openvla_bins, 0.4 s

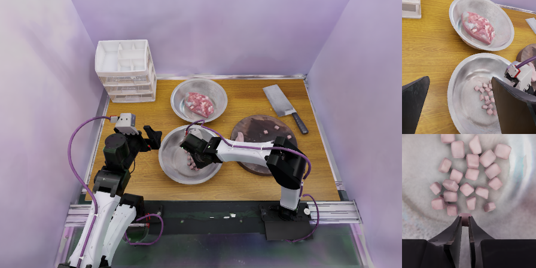R -3 126 980, -22 11 97, 86 -44 25, 9. L -196 -6 830, 24 -69 68, 94 -1 -34, 86. Camera 965, 0 -50 -87

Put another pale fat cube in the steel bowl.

128 128 128 128 128 128 0 128 128 128 128 128 128 255
